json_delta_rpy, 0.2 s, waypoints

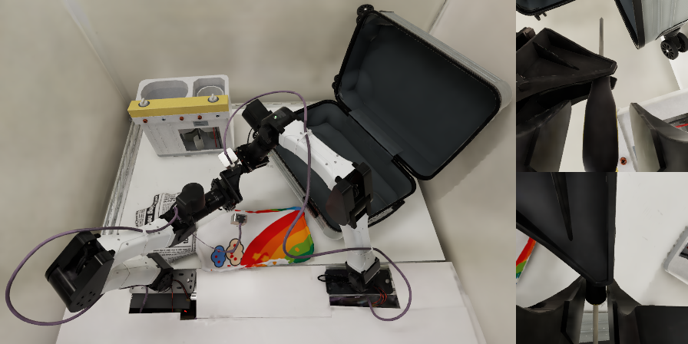R 308 41 196, -15 58 -80, 78 57 26, 19. L 286 69 204, 63 -75 -17, 12 31 -94, 54. Camera -174 -17 949, 53 2 -85, 1 -100 -2

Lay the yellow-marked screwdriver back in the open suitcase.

{"right": {"grip": 0.00}, "left": {"position": {"x": -1.8, "y": 1.8, "z": -0.9}, "rotation": {"roll": 0.0, "pitch": 0.0, "yaw": 0.4}, "grip": 0.64}}
